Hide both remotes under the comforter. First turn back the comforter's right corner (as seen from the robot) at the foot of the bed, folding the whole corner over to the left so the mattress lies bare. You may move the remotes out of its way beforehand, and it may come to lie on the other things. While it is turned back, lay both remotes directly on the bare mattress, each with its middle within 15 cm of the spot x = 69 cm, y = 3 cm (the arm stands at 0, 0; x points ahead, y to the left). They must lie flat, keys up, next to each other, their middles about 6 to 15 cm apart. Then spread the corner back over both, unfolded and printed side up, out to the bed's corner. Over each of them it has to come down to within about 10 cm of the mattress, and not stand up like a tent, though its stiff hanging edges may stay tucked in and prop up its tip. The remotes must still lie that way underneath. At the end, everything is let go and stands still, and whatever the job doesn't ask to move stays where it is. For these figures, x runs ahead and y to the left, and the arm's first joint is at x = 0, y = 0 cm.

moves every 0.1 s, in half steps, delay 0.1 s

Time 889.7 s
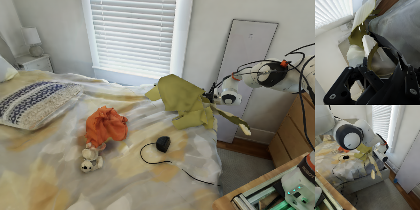C534 R566665524409519537502591458064e637571412

hold
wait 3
R495498503
R489498509
R487498513
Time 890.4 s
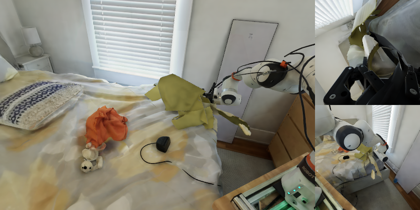C534 R566665524409519537502591458064e636572412

R483500515
R483502515
R483502515
R483504518
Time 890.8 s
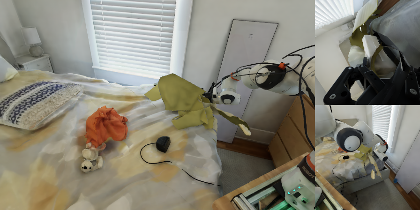C534 R564664525409518537501591458064e635574412

R485504517
R490504514
R492504510
R497506507
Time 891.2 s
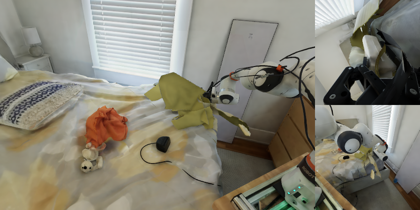C534 R563664527409518537501591458064e634577411

R498506504
R499508503
R501508502
R500508500
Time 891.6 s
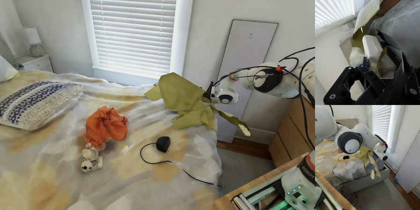C534 R562664528409518537501591458064e634577411

R502506499
R501504497
hold
hold
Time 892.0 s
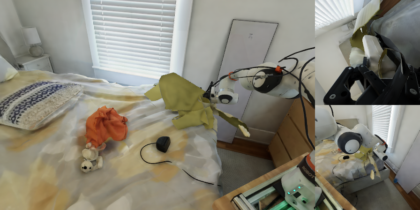C534 R562664528409519538502591458064e633578411

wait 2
R497502502
R491502508
R487500513
R483500515
R483500515
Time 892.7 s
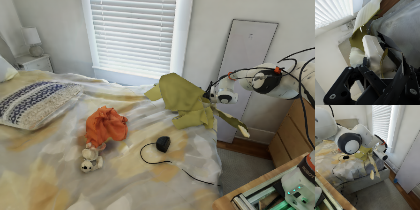C534 R561665528409519537502591458064e632579411

R485500517
R485500517
R488502515
R494504509
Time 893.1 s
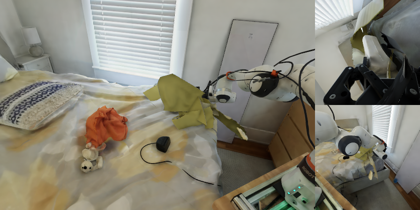C534 R559664530409520537502591458064e630582410

R496504505
R499504503
hold
hold
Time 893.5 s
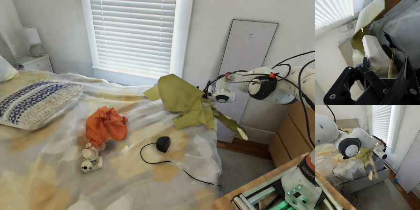C534 R558664531409519537502591458064e629585409

hold
hold
hold
hold
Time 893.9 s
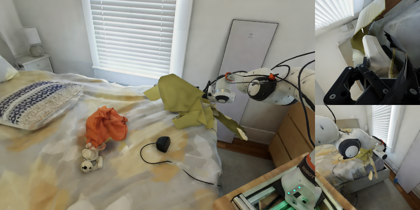C534 R558665531409519537502591458064e629586409

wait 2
R503488501
R504480502
R508470505
R511462507
R519458507
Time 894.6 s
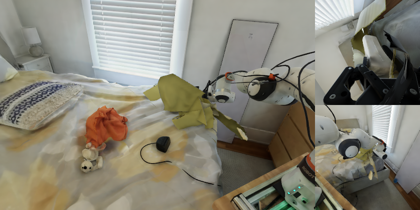C534 R558664532409519538502591459064e629585409

R522456505
R526460500
R528462496
R522472491
